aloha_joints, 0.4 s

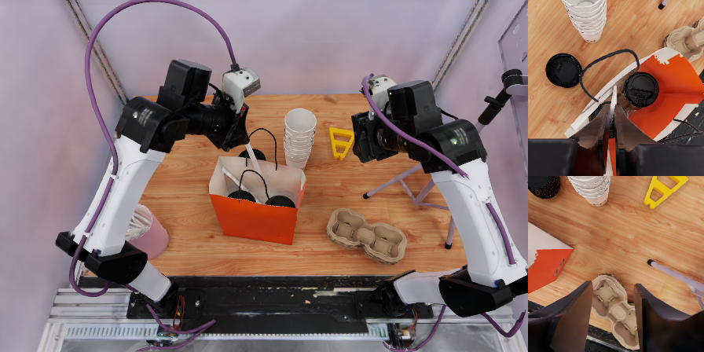R joints 22 77 104 -71 0 0, 280 -193 341, 67 27 -70, 38 -93 1, 37. L joints -31 89 121 -71 19 9, 278 75 380, 44 -66 -60, -79 -61 9, 4. Camera -166 22 945, 52 2 -85, 0 -100 -2
[-0.549, 1.558, 2.107, -1.239, 0.337, 0.160, 0.05, 0.387, 1.339, 1.810, -1.243, -0.001, -0.004, 0.44]

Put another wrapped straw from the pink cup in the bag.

[-0.480, 1.392, 1.673, -0.927, 0.454, 0.218, 0.01, 0.387, 1.339, 1.810, -1.243, -0.001, -0.004, 0.42]
